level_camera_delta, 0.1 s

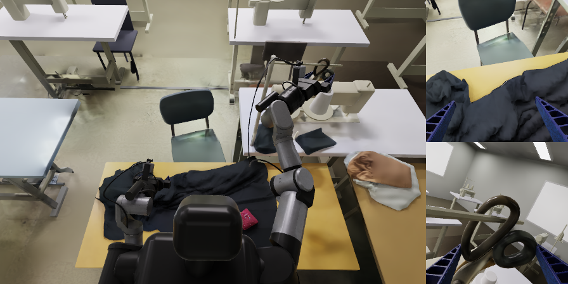R 445 646 774, 72 -18 67, 55 -44 -71, 91. L -259 1054 522, 11 61 78, 99 0 -14, 103. Camera 1297, 1 83 56, 100 -1 0

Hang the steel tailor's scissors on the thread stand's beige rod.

R496503505510501508459
